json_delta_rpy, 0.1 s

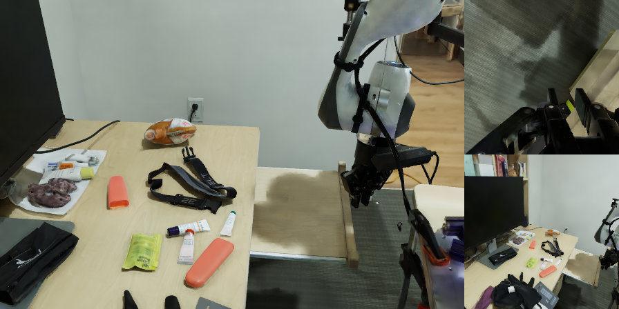R 219 -435 -69, 6 5 -100, 80 59 8, 24. Camera 315 563 631, 18 -84 -51, -98 -21 0

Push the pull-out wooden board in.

{"arm": {"position": {"x": 7.2, "y": 2.5, "z": 0.1}, "rotation": {"roll": 0.7, "pitch": -0.9, "yaw": 0.8}}}
